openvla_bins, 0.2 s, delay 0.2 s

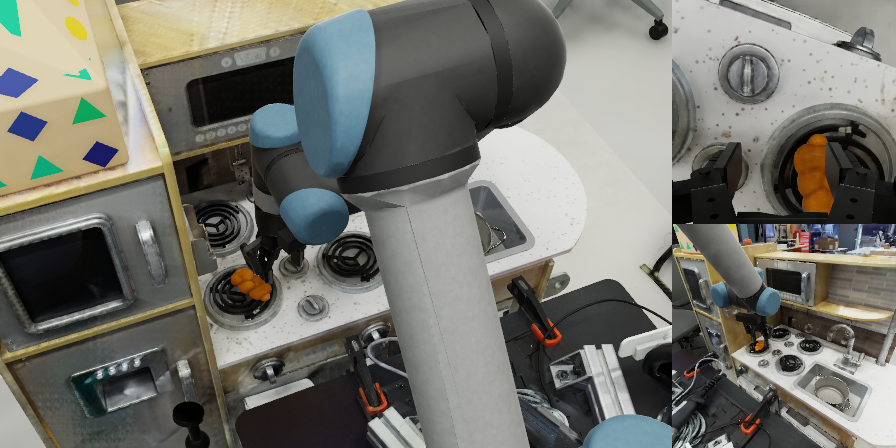R -85 66 1224, -3 68 74, -76 46 -45, 49. Camera 1121, 0 -67 -75

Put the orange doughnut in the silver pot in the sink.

126 126 128 128 125 126 185
